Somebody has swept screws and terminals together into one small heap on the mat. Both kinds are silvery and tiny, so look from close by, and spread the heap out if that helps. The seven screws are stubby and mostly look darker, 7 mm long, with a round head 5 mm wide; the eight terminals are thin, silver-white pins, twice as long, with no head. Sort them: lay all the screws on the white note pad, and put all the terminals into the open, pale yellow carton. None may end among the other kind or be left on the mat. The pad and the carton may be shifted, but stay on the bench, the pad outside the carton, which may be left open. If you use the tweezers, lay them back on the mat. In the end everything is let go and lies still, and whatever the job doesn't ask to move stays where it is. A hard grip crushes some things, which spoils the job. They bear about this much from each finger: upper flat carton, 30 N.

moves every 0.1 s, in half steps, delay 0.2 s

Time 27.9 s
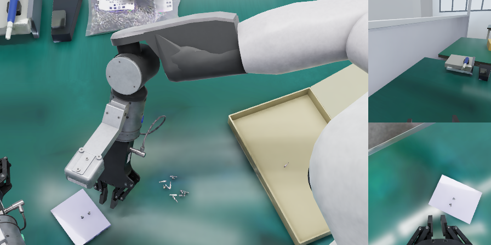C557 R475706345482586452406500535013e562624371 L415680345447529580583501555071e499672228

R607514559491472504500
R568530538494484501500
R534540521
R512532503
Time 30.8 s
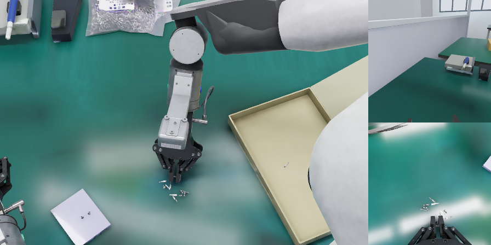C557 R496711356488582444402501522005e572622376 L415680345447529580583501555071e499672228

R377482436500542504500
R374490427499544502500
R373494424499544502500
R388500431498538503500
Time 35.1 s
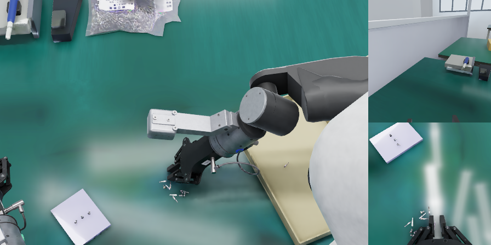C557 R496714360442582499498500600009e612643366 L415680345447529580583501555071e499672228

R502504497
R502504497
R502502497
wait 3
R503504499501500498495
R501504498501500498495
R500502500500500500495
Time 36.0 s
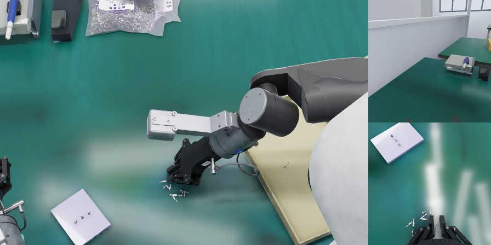C557 R496714360442582499498500600006e612643366 L415680345447529580583501555071e499672228

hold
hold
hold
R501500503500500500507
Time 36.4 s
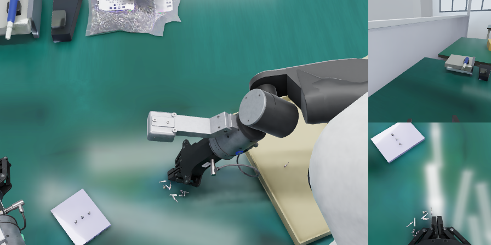C557 R496715359442582498497500600001e613642366 L415680345447529580583501555071e499672228

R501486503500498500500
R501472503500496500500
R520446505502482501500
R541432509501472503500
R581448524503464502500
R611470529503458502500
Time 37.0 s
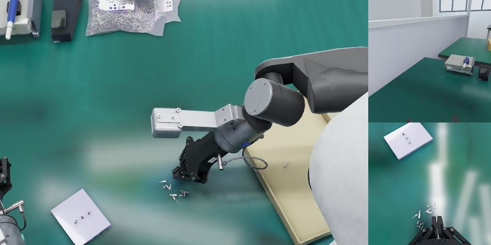C557 R501707359444582490485502599001e618636368 L415680345447529580583501555071e499672228

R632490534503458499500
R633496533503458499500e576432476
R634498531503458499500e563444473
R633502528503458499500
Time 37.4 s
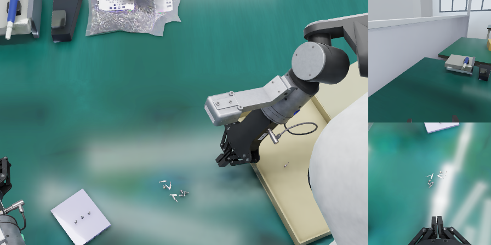C557 R525704362449581472453500588001e632620368 L415680345447529580583501555071e499672228

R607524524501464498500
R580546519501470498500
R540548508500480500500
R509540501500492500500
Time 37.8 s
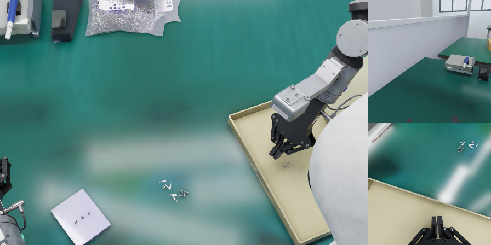C557 R548708367459582460430500572001e639614365 L415680345447529580583501555071e499672228

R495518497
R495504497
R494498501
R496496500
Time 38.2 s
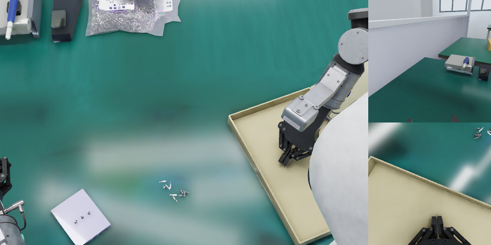C557 R550714367461582459428500569001e637616365 L415680345447529580583501555071e499672228

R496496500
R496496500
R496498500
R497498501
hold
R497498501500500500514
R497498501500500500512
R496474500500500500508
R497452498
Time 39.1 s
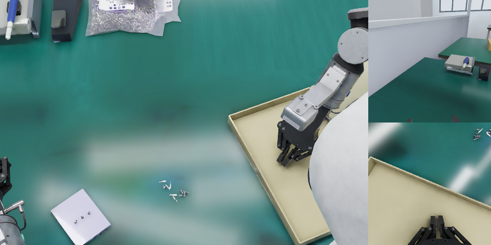C557 R549713367460582459428500569012e638616365 L415680345447529580583501555071e499672228

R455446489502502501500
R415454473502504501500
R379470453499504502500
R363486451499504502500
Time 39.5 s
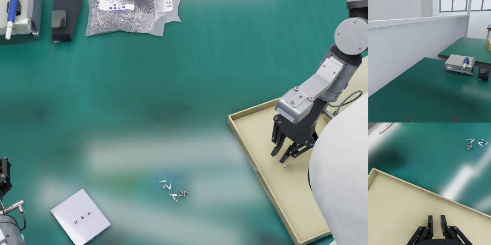C557 R541705364460582460429501571013e635618366 L415680345447529580583501555071e499672228

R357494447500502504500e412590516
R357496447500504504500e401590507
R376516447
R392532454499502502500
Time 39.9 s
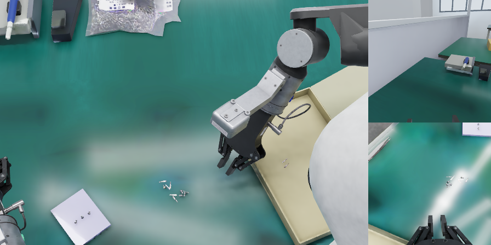C557 R514703355458582462432500574013e621630370 L415680345447529580583501555071e499672228

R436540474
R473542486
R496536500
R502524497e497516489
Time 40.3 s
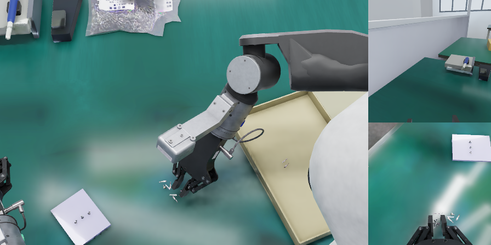C557 R499710349457582462433499574013e608640369 L415680345447529580583501555071e499672228

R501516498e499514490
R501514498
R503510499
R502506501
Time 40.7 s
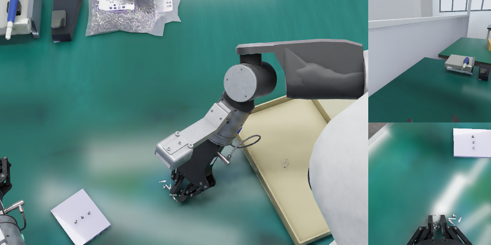C557 R499714349457582462433499574013e607643368 L415680345447529580583501555071e499672228

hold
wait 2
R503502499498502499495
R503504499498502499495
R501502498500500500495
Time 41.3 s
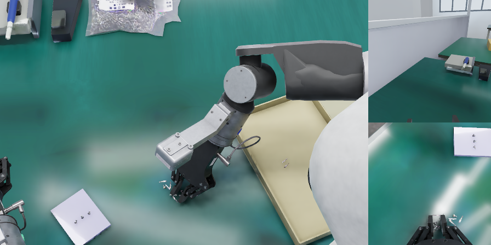C557 R499714349457582462433500574011e606643368 L415680345447529580583501555071e499672228

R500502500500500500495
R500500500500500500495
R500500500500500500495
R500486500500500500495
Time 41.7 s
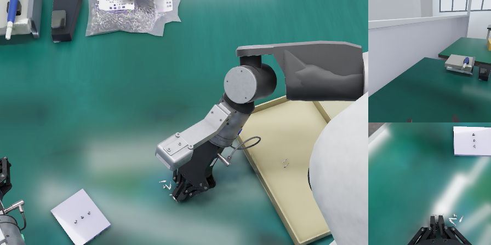C557 R500714349457582462433500575005e606643368 L415680345447529580583501555071e499672228

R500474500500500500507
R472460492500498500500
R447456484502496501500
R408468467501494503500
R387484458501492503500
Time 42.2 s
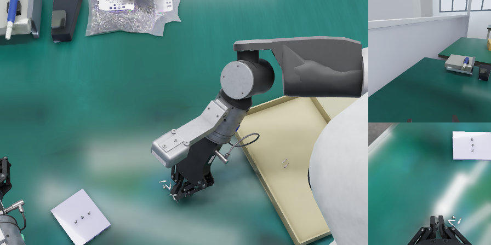C557 R495709347458582461433501574005e601643368 L415680345447529580583501555071e499672228

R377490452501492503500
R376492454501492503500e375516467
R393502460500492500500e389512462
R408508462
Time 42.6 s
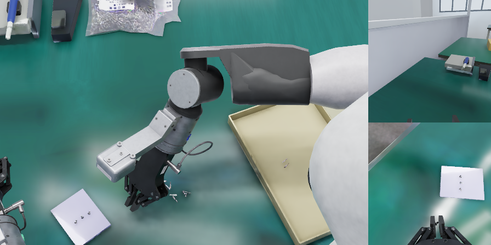C557 R473708339460582460429500570005e581646365 L415680345447529580583501555071e499672228

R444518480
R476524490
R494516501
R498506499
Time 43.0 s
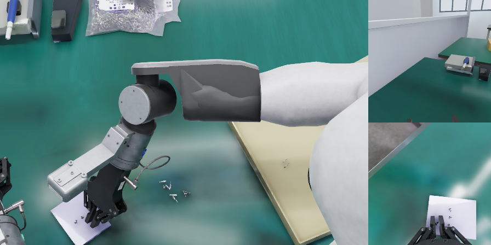C557 R461712334461582459428500569005e567647360 L415680345447529580583501555071e499672228

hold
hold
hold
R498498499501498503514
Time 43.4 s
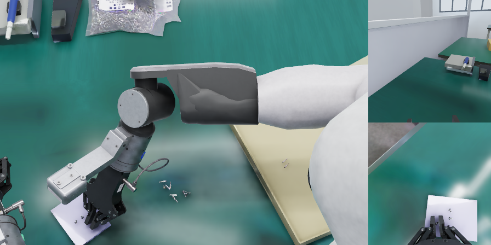C557 R461713334461582458428501569005e567647359 L415680345447529580583501555071e499672228

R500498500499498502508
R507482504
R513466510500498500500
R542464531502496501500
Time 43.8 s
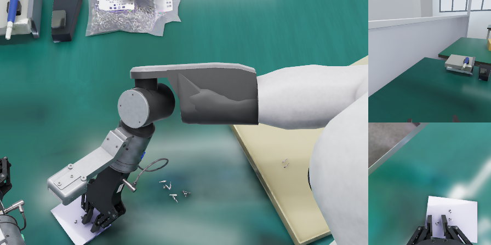C557 R462712333461582458427501569014e569647360 L415680345447529580583501555071e499672228

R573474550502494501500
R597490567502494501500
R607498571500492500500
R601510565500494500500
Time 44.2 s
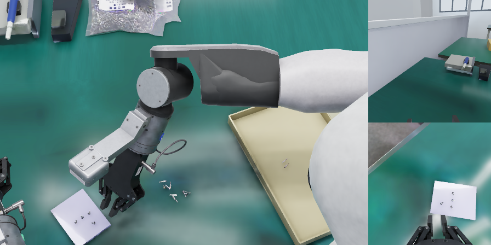C557 R474706341462582457424499565014e579644366 L415680345447529580583501555071e499672228

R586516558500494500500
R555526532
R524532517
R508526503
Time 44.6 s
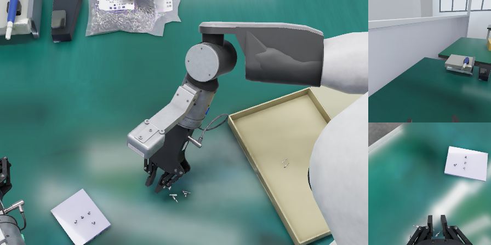C557 R491709352464582455421500562014e592643369 L415680345447529580583501555071e499672228

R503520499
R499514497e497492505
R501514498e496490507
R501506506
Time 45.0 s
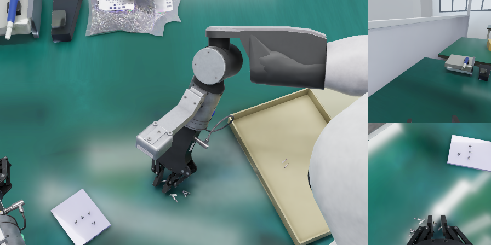C557 R491714352464582454422500562014e593643369 L415680345447529580583501555071e499672228

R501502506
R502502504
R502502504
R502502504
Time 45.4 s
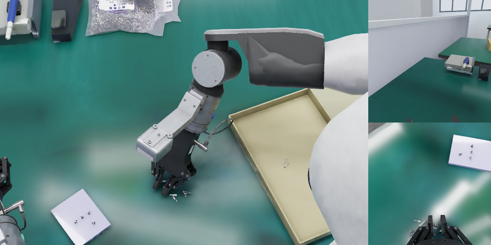C557 R491714352464582455421500562013e592642370 L415680345447529580583501555071e499672228

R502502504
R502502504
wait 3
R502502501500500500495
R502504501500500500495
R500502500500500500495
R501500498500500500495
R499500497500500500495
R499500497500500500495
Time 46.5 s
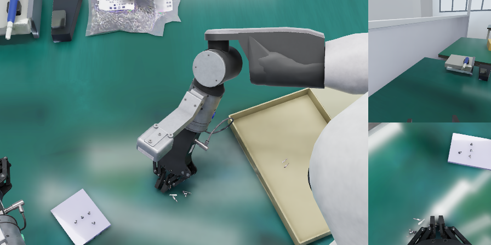C557 R492714353464582455421500562005e593642370 L415680345447529580583501555071e499672228

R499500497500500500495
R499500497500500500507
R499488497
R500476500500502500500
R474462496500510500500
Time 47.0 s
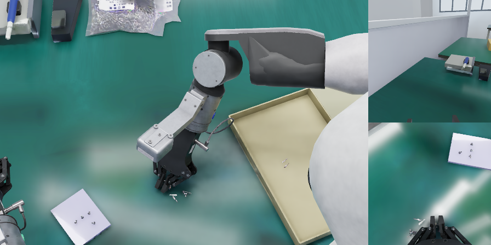C557 R492714352465582455421500562006e592642370 L415680345447529580583501555071e499672228

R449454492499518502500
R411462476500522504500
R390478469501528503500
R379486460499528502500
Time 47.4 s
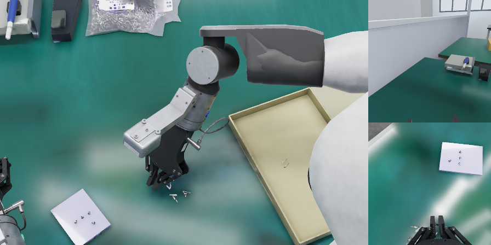C557 R483709351460583460430500571006e588643369 L415680345447529580583501555071e499672228

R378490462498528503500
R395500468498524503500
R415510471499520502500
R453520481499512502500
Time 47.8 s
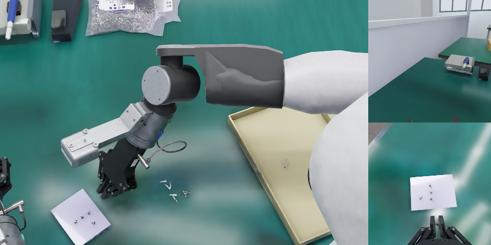C557 R460708345452582470446499584006e574647363 L415680345447529580583501555071e499672228

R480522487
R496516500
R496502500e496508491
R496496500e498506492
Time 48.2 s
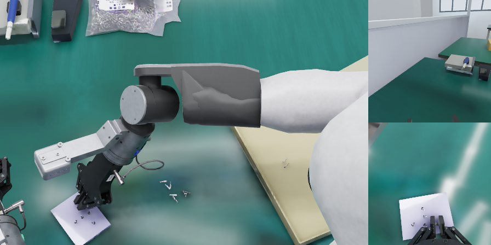C557 R455713343450582472451500587006e568649358 L415680345447529580583501555071e499672228

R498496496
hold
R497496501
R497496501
